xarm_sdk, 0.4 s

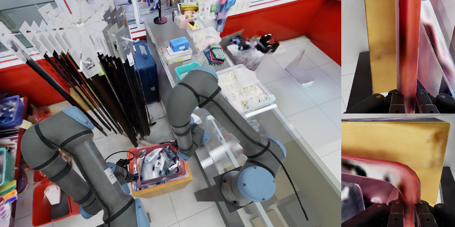R 359 -159 -97, -18 24 -95, -8 -97 -23, 11. L 254 190 -93, -15 -23 -96, -8 -97 24, 11. Camera 55 12 1046, 45 -17 -87, -35 -94 0
right.set_servo_cartesian([358.6, -158.5, -96.6, -166.3, 11.4, -2.1])
right.set_gripper_position(105)
left.set_servo_cartesian([253.9, 189.9, -93.3, 165.8, 7.5, -6.4])
left.set_gripper_position(105)

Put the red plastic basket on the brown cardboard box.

right.set_servo_cartesian([360.2, -166.5, -89.9, -166.3, 11.4, -2.1])
right.set_gripper_position(328)
left.set_servo_cartesian([255.8, 197.9, -87.3, 165.8, 7.5, -6.4])
left.set_gripper_position(328)
